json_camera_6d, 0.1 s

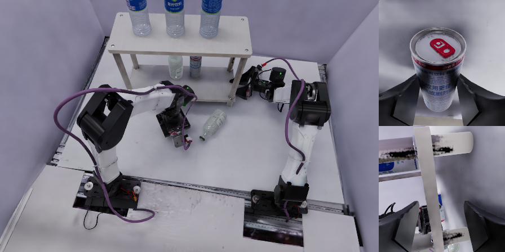R 198 -182 979, -88 -30 37, 17 53 83, 63. L -80 -16 909, -3 47 88, -91 36 -22, 49. Camera 828, 2 -46 -89
{"right": {"position": [0.198, -0.182, 0.979], "rotation": [0.439, -0.798, 0.413, 0.169, 0.525, 0.834], "gripper": 0.063}, "left": {"position": [-0.080, -0.016, 0.909], "rotation": [0.418, 0.808, -0.416, -0.908, 0.356, -0.223], "gripper": 0.049}}

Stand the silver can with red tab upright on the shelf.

{"right": {"position": [0.227, -0.173, 0.956], "rotation": [0.433, -0.821, 0.373, 0.190, 0.488, 0.852], "gripper": 0.074}, "left": {"position": [-0.078, -0.032, 0.879], "rotation": [0.486, 0.788, -0.378, -0.874, 0.443, -0.200], "gripper": 0.023}}
